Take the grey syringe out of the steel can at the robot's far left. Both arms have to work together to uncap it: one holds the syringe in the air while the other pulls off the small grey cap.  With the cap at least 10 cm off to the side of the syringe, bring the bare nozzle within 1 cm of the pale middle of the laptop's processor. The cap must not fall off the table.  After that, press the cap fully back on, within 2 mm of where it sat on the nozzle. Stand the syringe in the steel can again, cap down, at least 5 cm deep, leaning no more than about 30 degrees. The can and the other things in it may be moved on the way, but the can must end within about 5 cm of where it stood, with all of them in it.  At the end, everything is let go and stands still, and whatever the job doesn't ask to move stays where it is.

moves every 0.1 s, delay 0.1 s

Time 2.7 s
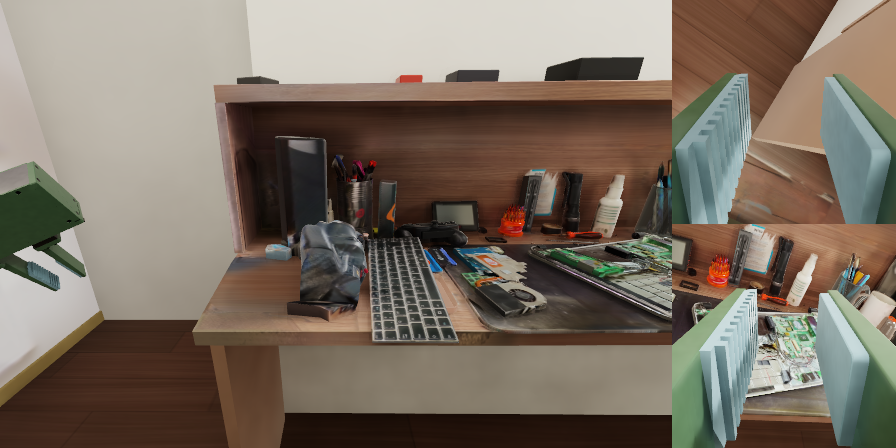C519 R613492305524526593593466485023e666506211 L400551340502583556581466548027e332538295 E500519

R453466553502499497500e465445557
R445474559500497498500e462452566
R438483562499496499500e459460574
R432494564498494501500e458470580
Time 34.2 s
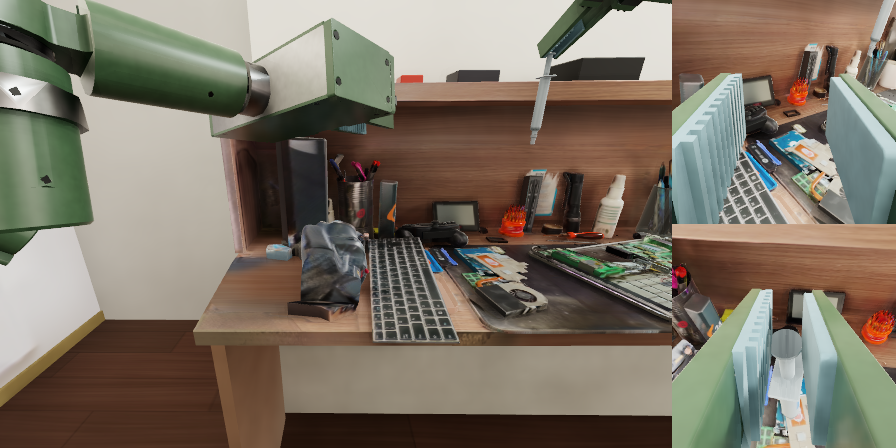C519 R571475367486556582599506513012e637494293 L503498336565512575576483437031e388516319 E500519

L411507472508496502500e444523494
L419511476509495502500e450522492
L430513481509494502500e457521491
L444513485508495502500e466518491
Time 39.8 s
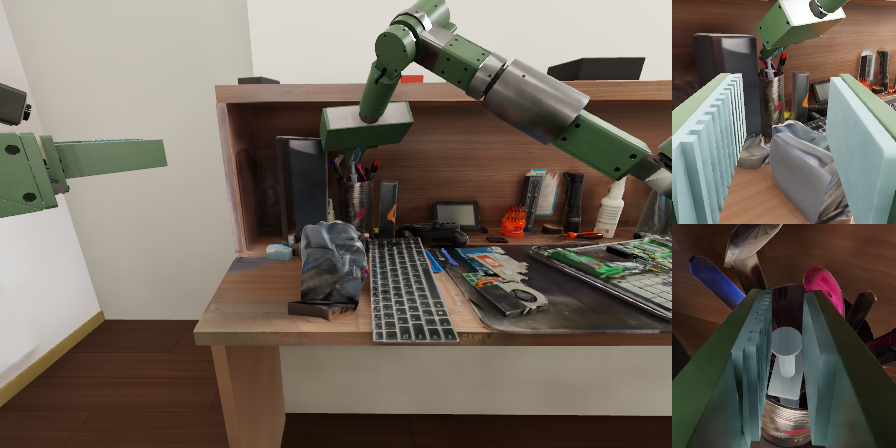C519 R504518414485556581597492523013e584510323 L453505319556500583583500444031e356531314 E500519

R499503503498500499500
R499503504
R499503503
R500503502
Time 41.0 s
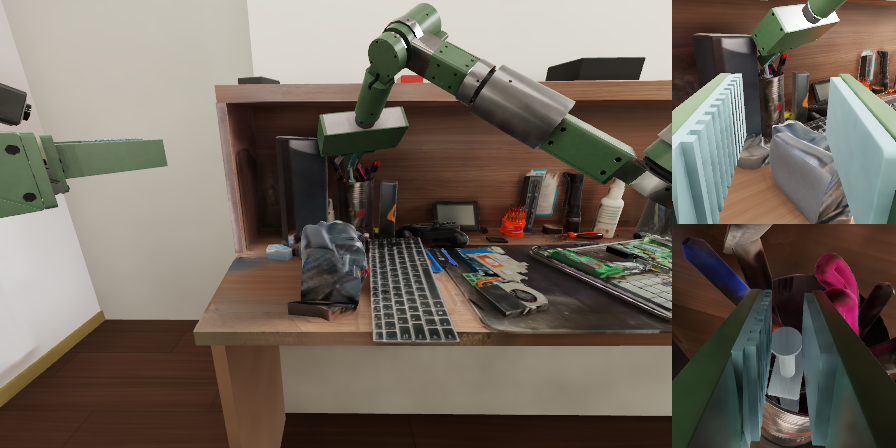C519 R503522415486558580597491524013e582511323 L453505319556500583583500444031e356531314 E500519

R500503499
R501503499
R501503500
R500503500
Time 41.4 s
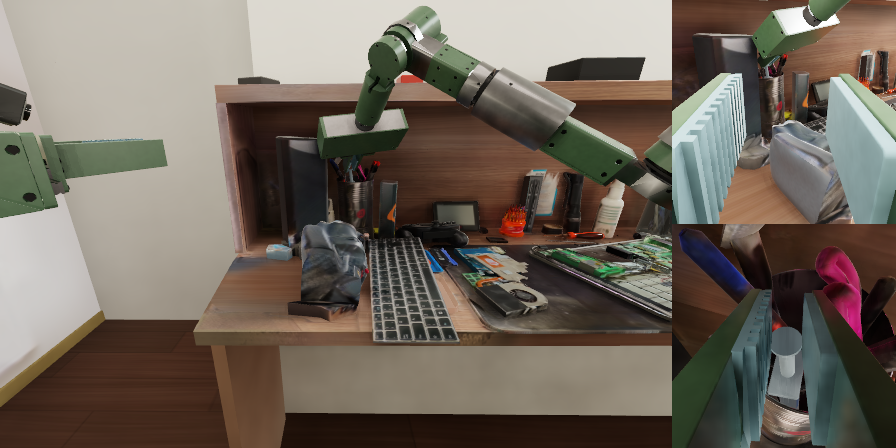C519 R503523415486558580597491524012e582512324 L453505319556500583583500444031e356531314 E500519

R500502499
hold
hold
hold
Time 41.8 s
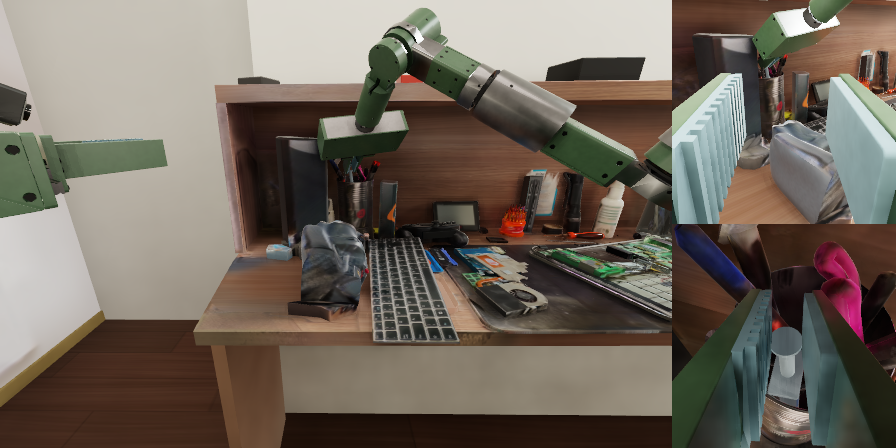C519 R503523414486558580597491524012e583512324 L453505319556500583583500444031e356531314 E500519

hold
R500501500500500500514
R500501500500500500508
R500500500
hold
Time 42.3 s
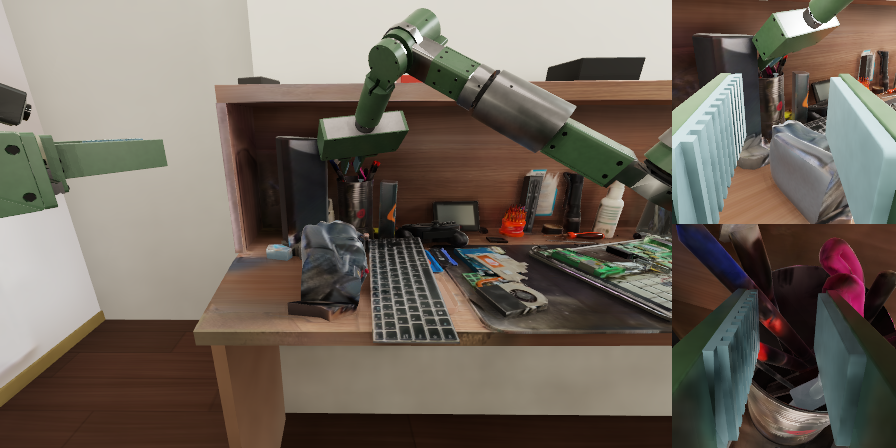C519 R503523414486558580597491524022e583512324 L453505319556500583583500444031e356531314 E500519

hold
hold
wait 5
R501493487e505494497
R503478457e516482490
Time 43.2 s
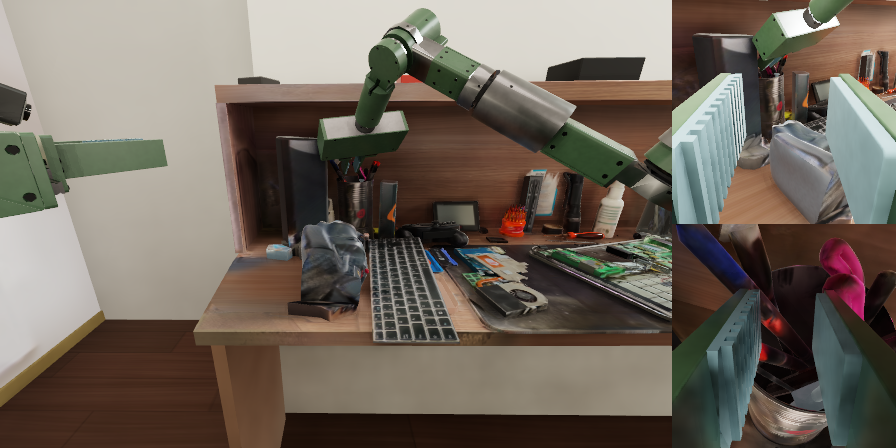C519 R503523413486559580597491524021e585510323 L453505319556500583583500444031e356531314 E500519

R508468435e525474483
R510474446e522478485
R506488477e511490493
R502498496
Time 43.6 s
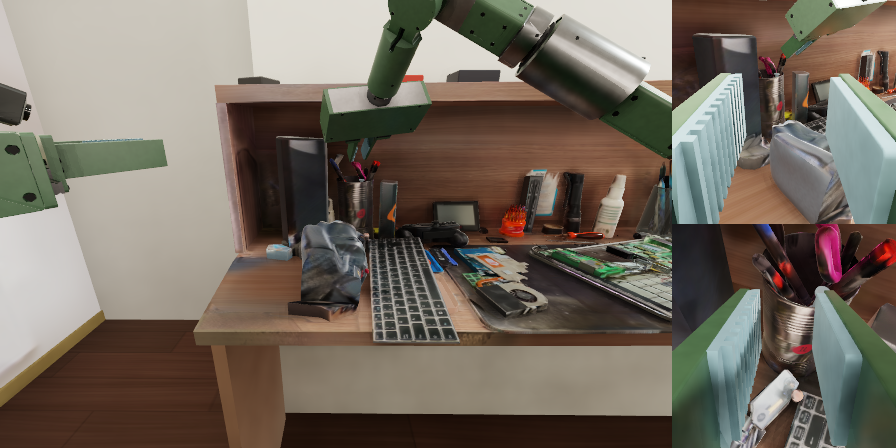C519 R506513393486559580597491524021e591504319 L453505319556500583583500444031e356531314 E500519

hold
hold
hold
hold
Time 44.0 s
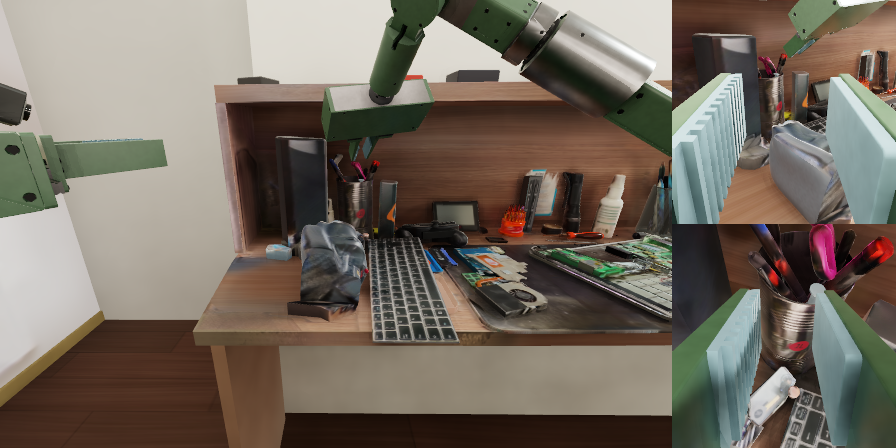C519 R507513393486559580597491524021e591503318 L453505319556500583583500444031e356531314 E500519

hold
hold
hold
hold
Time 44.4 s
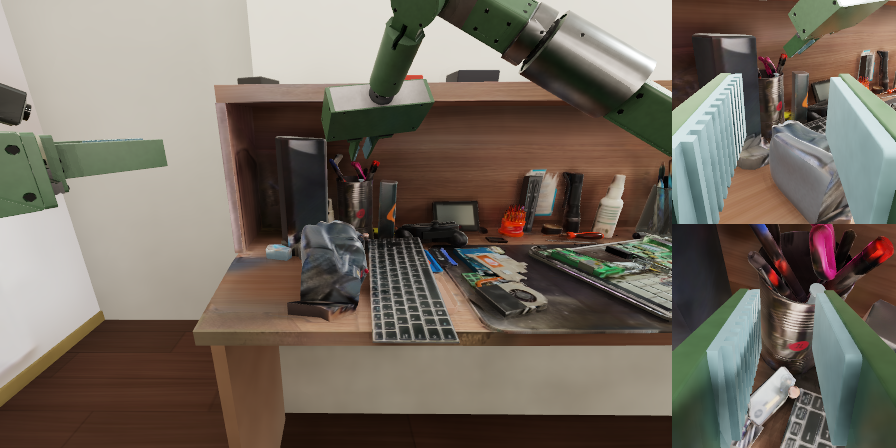C519 R507513393486559580597491524021e591503318 L453505319556500583583500444031e356531314 E500519

hold
hold
hold
hold
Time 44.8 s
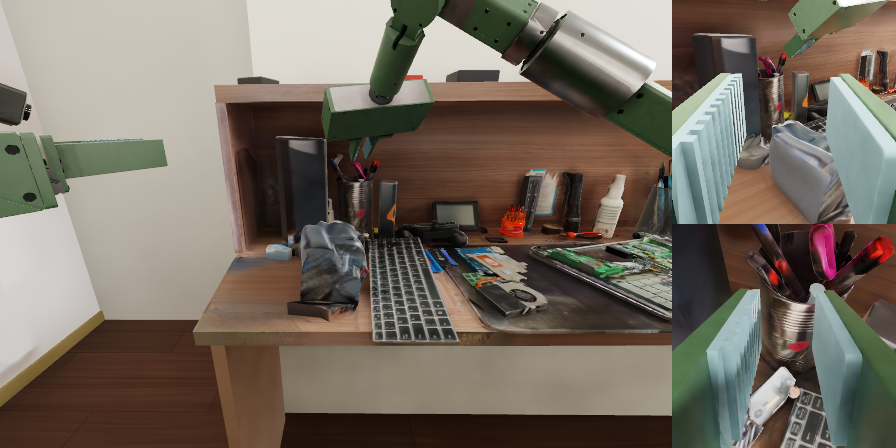C519 R507513393486559580597491524021e591503318 L453505319556500583583500444031e356531314 E500519

done
